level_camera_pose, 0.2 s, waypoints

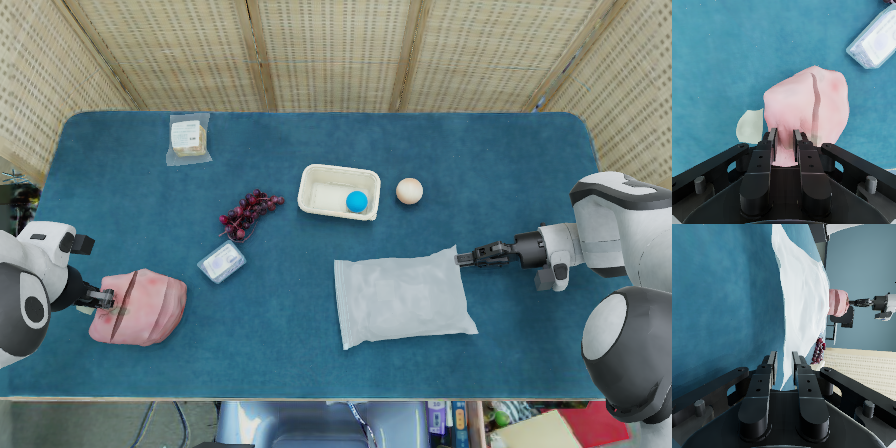R 290 812 241, -92 38 -6, -38 -93 -3, 17. L -427 718 132, 2 100 -1, 99 -2 -10, 17. Camera 860, 1 93 37, 100 -1 0
R572703310408538494462407497017 L393679283502600499599498490017

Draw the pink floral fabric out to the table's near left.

R572702310408538494462408497000 L381689287500600500599500486000
